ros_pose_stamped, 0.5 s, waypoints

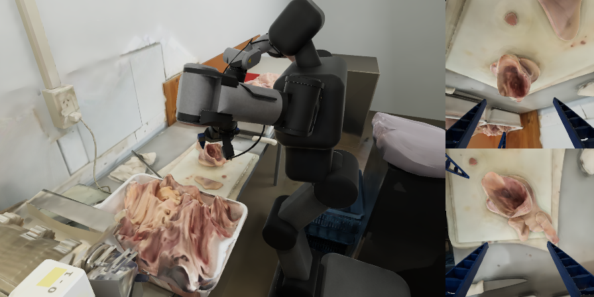R 348 -94 150, 15 26 -95, 99 -4 15, 91. L 314 58 128, 35 -36 -87, 71 70 -1, 100. Camera -89 910 677, 34 -78 -52, -92 -40 0
right_pose: {position: {x: 0.3480, y: -0.0942, z: 0.1495}, orientation: {x: -0.705, y: -0.693, z: -0.146, w: 0.041}}
right_gripper: {position: 0.0910}
left_pose: {position: {x: 0.3135, y: 0.0582, z: 0.1278}, orientation: {x: 0.371, y: 0.892, z: -0.102, w: 0.238}}
left_gripper: {position: 0.1000}

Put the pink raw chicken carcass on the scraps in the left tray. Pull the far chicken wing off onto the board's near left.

right_pose: {position: {x: 0.3554, y: -0.0973, z: 0.0788}, orientation: {x: -0.819, y: -0.545, z: -0.154, w: 0.087}}
right_gripper: {position: 0.0906}
left_pose: {position: {x: 0.3354, y: 0.0127, z: 0.0735}, orientation: {x: 0.382, y: 0.887, z: -0.100, w: 0.237}}
left_gripper: {position: 0.1009}
